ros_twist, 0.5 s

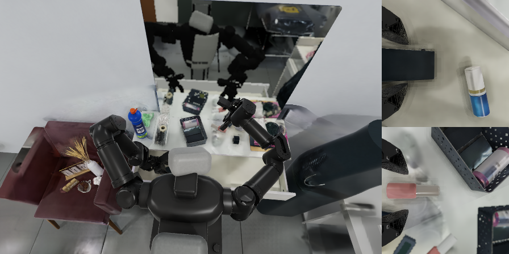R 539 -190 59, 12 32 -94, 94 -35 0, 64. L 277 127 -125, 20 -46 -86, -92 -39 -1, 68. Camera -194 -28 1129, 55 3 -84, 7 -100 1

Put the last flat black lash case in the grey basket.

right_twist: {linear: {x: 0.000, y: 0.000, z: 0.000}, angular: {x: 0.00, y: 0.00, z: 0.00}}
right_gripper: {position: 0.063}
left_twist: {linear: {x: -0.001, y: 0.001, z: 0.088}, angular: {x: 0.00, y: 0.01, z: 0.00}}
left_gripper: {position: 0.045}
